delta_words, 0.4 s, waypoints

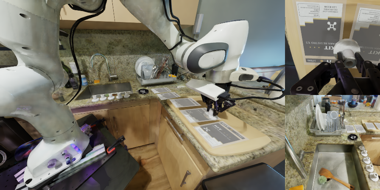R 334 266 331, 23 97 5, -22 0 97, 26. Camera 534, -1 46 89, 100 2 0

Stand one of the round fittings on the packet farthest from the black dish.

R right 56 down 12 near 37 tipleft 1 close 26
